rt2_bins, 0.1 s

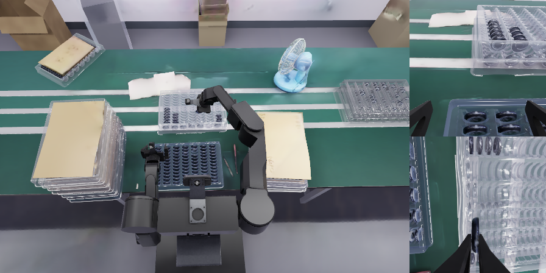R 608 -21 215, 13 29 -95, 99 2 14, 8. L 444 229 107, 92 -1 -38, 0 -100 2, 99. Camera -145 -7 1360, 46 -3 -89, -4 -100 1

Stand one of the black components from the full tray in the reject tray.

0 128 128 125 128 128 129 249 128 128 128 128 128 128 2
